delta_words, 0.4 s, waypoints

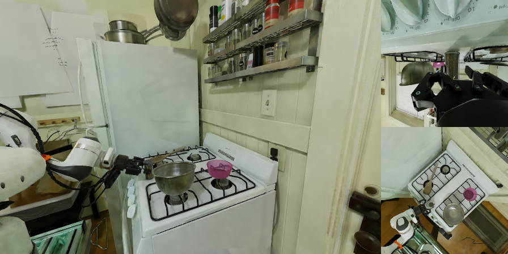R -223 351 689, 95 31 11, -11 0 99, 67. Camera 402, -1 21 98, 100 4 0

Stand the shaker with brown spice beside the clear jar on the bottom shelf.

R right 3 up 2 near 8 cw 1 tipleft 2 close 1
